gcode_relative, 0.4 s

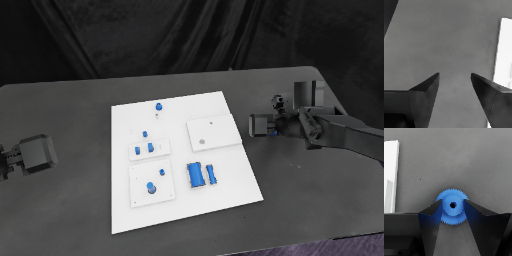R 458 -301 29, 59 -6 -80, -11 -99 0, 30. L 378 330 137, 42 9 -90, 21 -98 0, 50. Camera 171 22 537, 51 -12 -85, -18 -98 4

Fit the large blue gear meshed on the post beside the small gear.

T1 G91 G1 X0.7 Y1.0 Z12.8 A0.1 B0.4 C0.1 S24.6
T2 G91 G1 X0.0 Y0.0 Z0.0 A0.0 B0.0 C0.0 S50.3
